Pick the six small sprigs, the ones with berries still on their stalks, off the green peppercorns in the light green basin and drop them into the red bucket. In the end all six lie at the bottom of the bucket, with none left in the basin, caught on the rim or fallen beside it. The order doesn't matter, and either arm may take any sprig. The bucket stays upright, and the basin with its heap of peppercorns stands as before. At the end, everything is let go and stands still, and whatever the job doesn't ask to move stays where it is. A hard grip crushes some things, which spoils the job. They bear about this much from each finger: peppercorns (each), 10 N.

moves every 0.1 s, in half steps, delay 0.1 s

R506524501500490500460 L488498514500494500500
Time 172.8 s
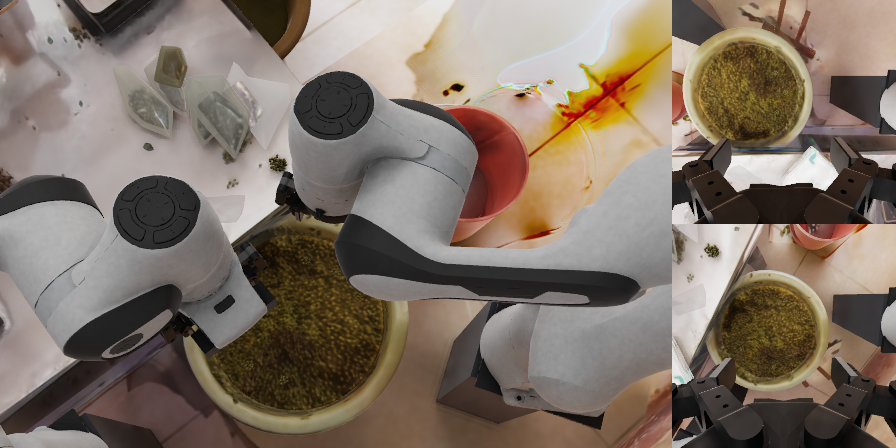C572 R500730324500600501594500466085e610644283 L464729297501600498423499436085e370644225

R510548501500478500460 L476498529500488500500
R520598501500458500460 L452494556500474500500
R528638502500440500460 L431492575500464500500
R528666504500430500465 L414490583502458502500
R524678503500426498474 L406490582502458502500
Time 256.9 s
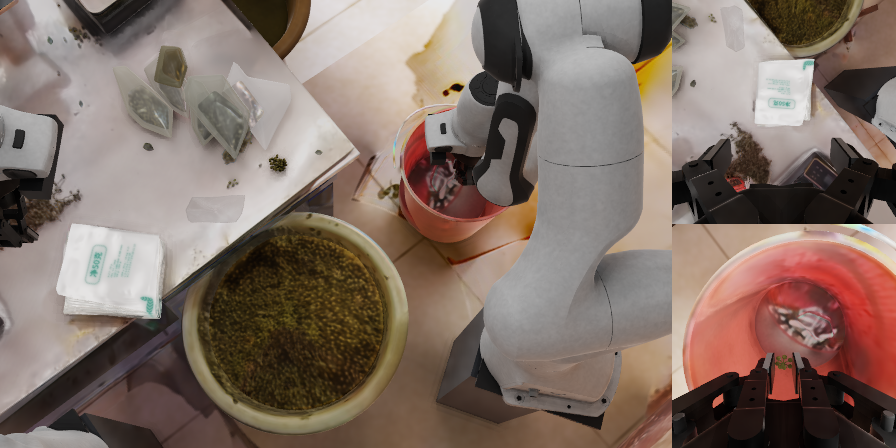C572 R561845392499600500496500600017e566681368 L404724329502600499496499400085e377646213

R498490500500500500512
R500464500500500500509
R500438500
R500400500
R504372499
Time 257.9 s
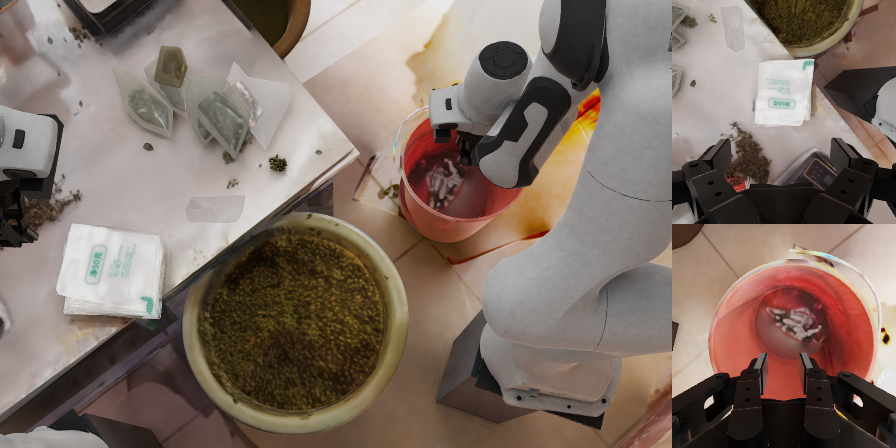C572 R560824393498600502498498600028e579662356 L404724329502600499496499400085e377646213

R506492487494496497500
R505496491494496497500
R507496495496496497500
R508494499
R508494499
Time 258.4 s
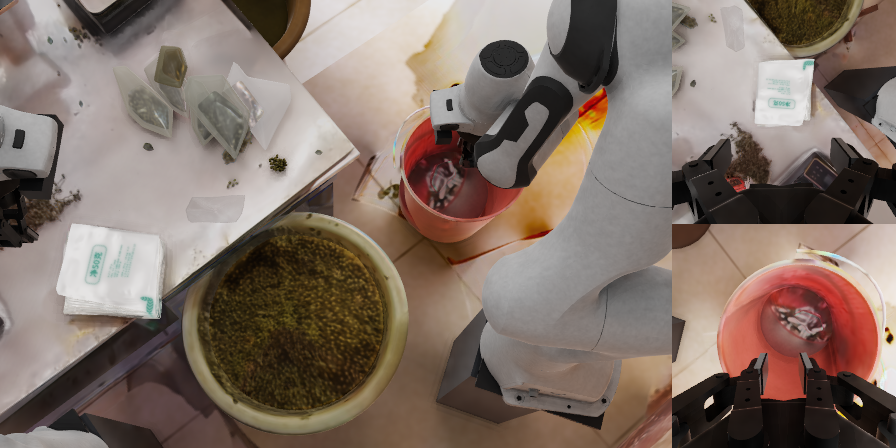C572 R560823392498600500497500600028e581660354 L404724329502600499496499400085e377646213

R504496499
hold
hold
hold
hold
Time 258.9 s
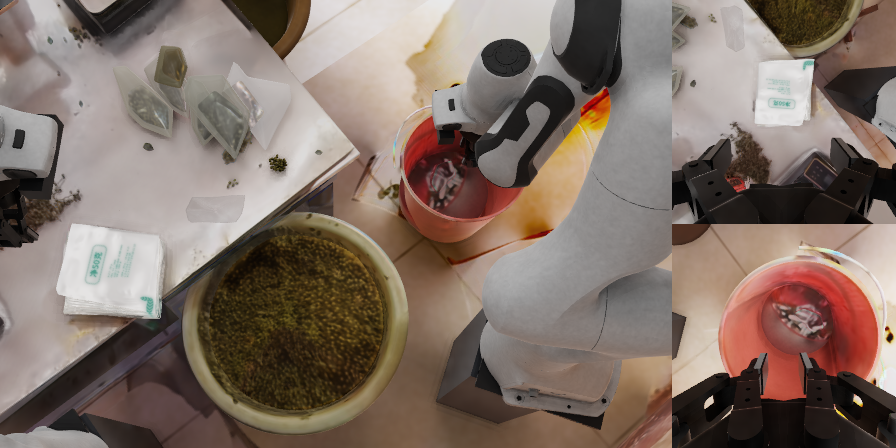C572 R561822391499600500496500600028e581660353 L404724329502600499496499400085e377646213

hold
hold
hold
hold
hold
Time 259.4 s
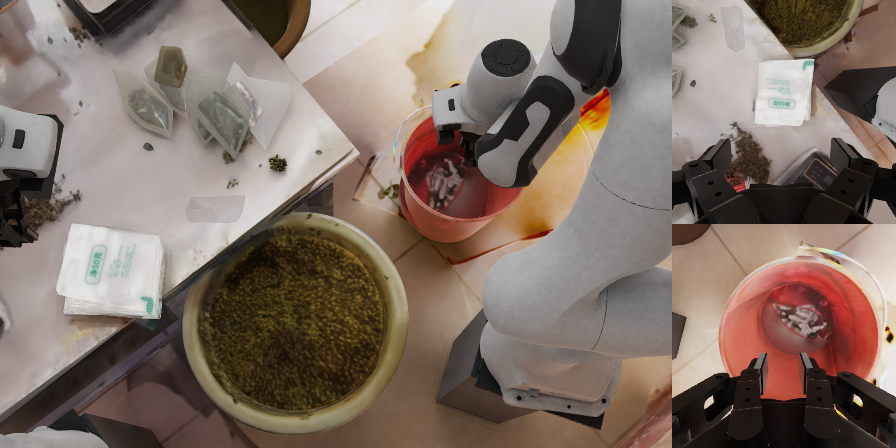C572 R561822391499600500496500600028e581660353 L404724329502600499496499400085e377646213

hold
hold
hold
hold
hold
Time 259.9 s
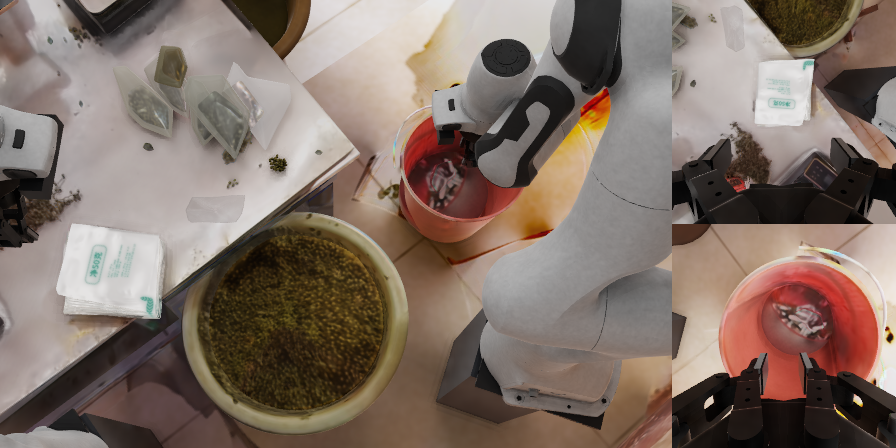C572 R561822391499600500496500600028e581660353 L404724329502600499496499400085e377646213

done
